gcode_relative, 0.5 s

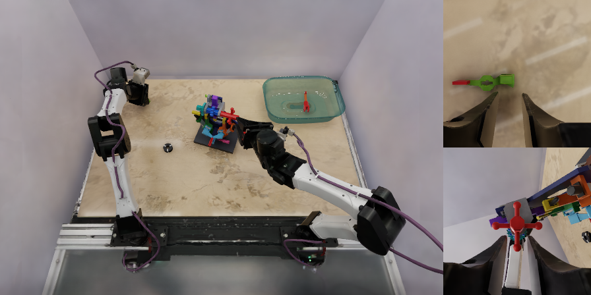R 331 -53 250, 94 24 -26, -29 8 -95, 28. L 605 373 36, 63 -26 -73, -37 -93 1, 30. Camera -155 12 954, 48 0 -87, 0 -100 0

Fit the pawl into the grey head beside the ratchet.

T1 G91 G1 X0.0 Y0.0 Z0.0 A0.0 B0.0 C0.0 S27.2
T2 G91 G1 X6.6 Y-2.8 Z-7.6 A0.0 B0.2 C0.3 S26.9
